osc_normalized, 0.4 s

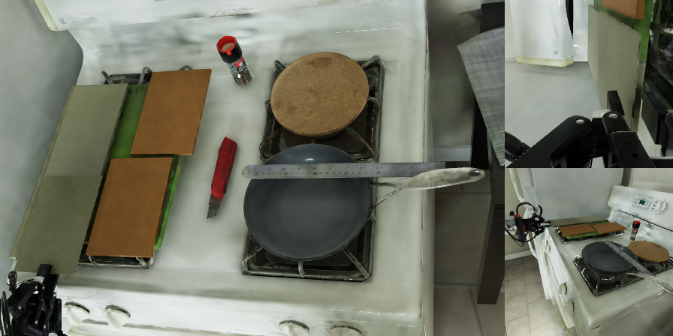R 472 369 67, 98 -16 -6, -6 2 -100, 23. Camera 109 -230 901, 50 22 -84, -5 -96 -28

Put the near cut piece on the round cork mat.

[-0.045, 0.007, 0.000, 0.000, 0.000, 0.000, 0.50]
